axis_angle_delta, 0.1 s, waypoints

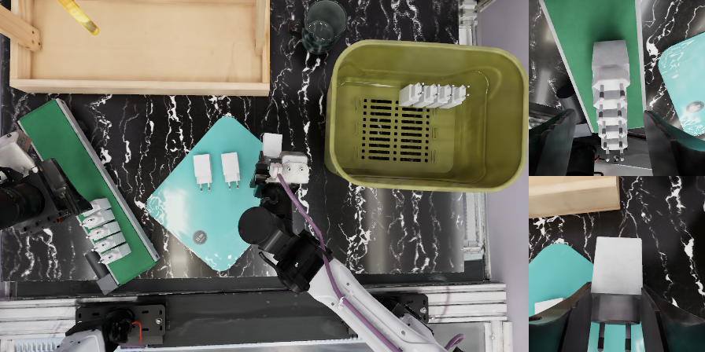R 362 -40 113, 93 -2 -36, -6 -99 -10, 36. L 267 341 156, 12 1 -99, 38 -93 4, 56. Camera 313 0 741, 1 -4 -100, -2 -100 4

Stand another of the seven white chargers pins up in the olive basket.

right position: 2.3 -2.7 7.1; rotation: 0.82 0.14 -0.55 12.8; gripper: 2.5
left position: -0.1 0.1 0.0; rotation: 0.70 -0.70 0.15 0.6
